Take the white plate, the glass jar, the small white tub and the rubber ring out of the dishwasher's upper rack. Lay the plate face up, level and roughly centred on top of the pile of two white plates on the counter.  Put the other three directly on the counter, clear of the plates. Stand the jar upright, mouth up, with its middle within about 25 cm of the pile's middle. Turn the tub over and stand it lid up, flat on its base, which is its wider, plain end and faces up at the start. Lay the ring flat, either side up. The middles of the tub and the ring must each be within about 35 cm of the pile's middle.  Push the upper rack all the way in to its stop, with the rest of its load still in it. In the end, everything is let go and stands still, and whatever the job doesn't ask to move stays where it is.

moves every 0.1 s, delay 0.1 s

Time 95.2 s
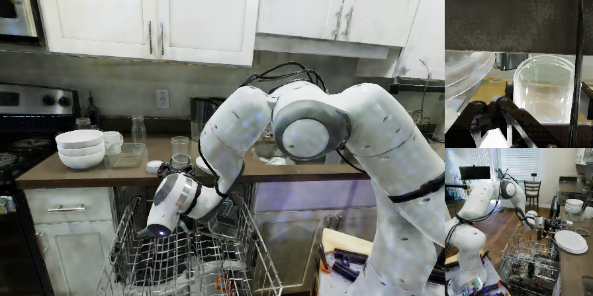C520 R465591459500481598400497500064e541518355

R492504508504500501490
R492504506504500501490
R493505505504500500490
R493507504503500500490
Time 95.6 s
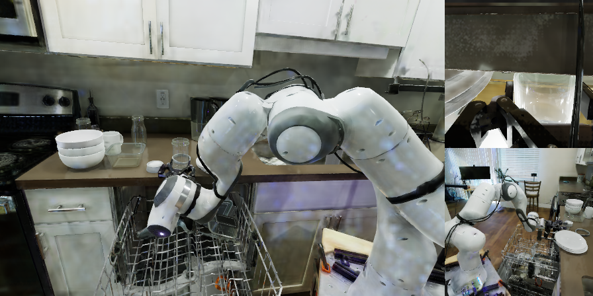C520 R464593461501481598400496500064e539521356

R494508503503500500490
R494505502503500500490
R494503502503500500490e496510504
R494500501503500501490e497508503
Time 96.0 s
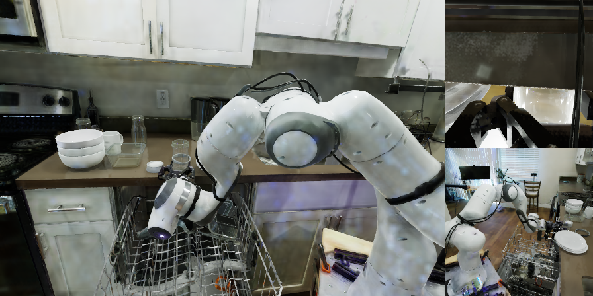C520 R464595462500480598400496500064e539523357

R495499501503500501490
R496498500503500501490
R496498499503500500490
R497499498503500500490
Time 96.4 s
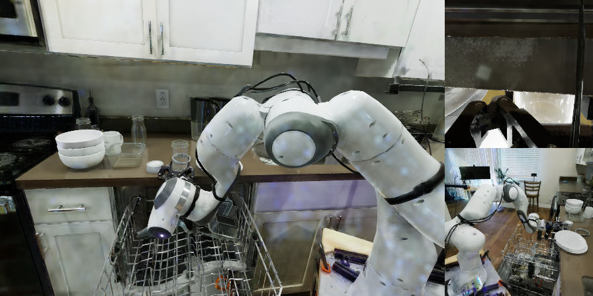C520 R463595462500480598400496499064e538523357

R498499498
hold
hold
hold
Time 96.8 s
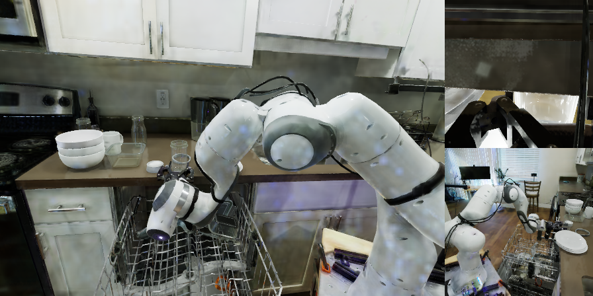C520 R463595462500478598400496499064e538524357

hold
hold
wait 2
R500499500500500500521
R500499500500500500521
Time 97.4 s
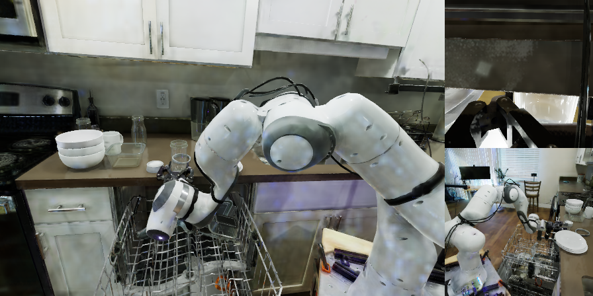C520 R463595462500478598400496499064e538525357

R500499500500500500521
R501501500500500500514
R501502500499500500506
R501503500
